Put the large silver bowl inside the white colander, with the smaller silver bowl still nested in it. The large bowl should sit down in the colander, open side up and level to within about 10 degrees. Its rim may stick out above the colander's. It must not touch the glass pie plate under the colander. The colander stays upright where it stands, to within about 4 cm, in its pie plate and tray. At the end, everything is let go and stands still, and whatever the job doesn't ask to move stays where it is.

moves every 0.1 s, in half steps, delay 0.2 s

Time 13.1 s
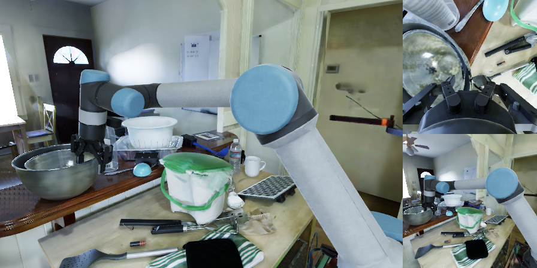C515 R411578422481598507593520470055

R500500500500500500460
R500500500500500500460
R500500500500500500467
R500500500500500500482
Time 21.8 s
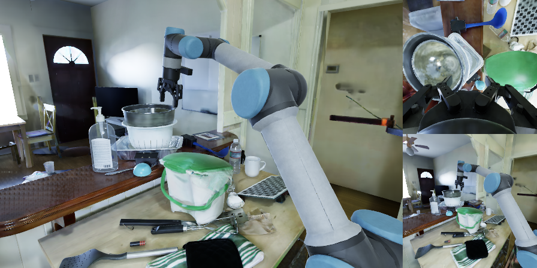C515 R466536500487598515568520430085

R517490488
R510494493
R506496497
R504498498
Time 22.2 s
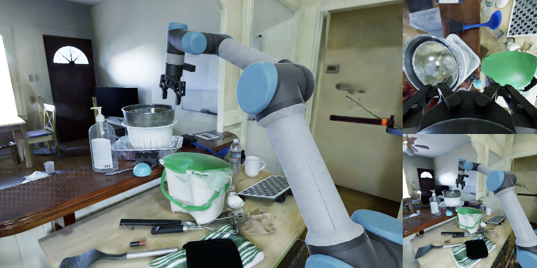C515 R468534498487598515568520430085

R504498501
hold
hold
hold
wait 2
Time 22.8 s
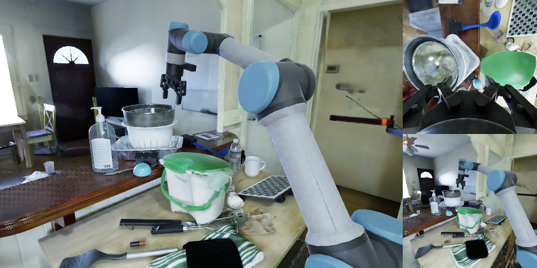C515 R469534498487598515568520430085

hold
hold
hold
hold
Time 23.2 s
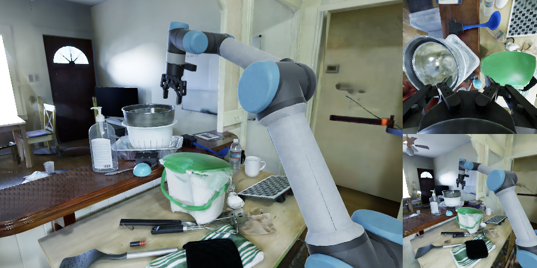C515 R469534498487598515568520430085

hold
hold
hold
hold
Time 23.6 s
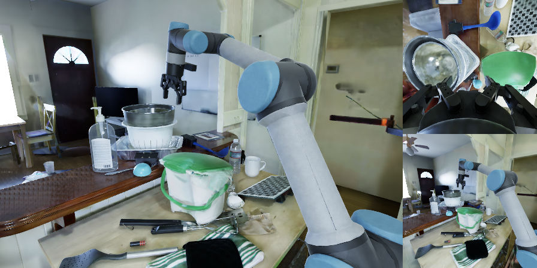C515 R469534498487598515568520430085

hold
hold
hold
hold
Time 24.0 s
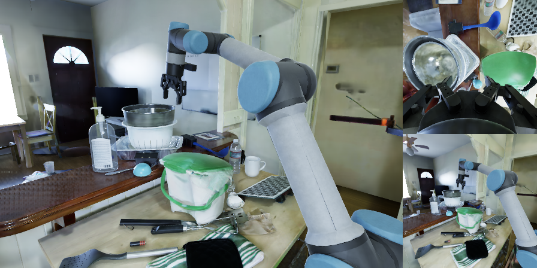C515 R469534498487598515568520430085

done
